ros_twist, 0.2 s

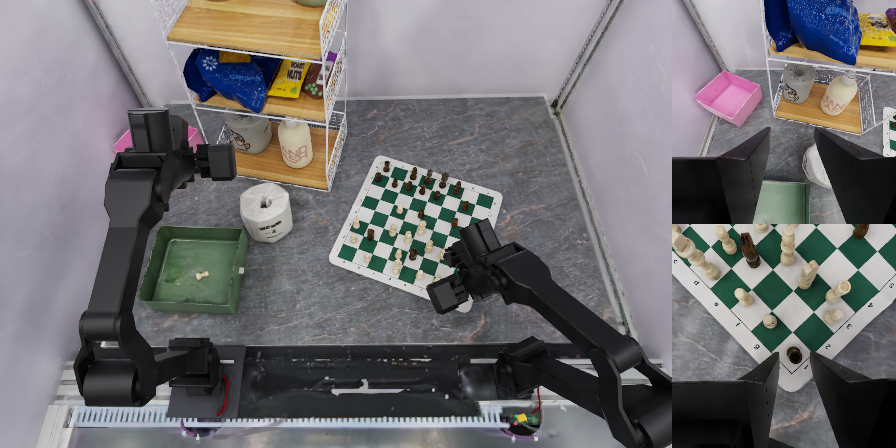R 189 -221 52, 30 13 -94, 42 -91 1, 28. L 353 307 287, 76 2 -64, 3 -100 0, 39. Camera -172 13 946, 49 3 -87, 1 -100 -3

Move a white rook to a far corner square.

right_twist: {linear: {x: 0.004, y: 0.000, z: 0.023}, angular: {x: 0.00, y: 0.00, z: 0.00}}
right_gripper: {position: 0.027}
left_twist: {linear: {x: 0.000, y: 0.000, z: 0.000}, angular: {x: 0.00, y: 0.00, z: 0.00}}
left_gripper: {position: 0.040}
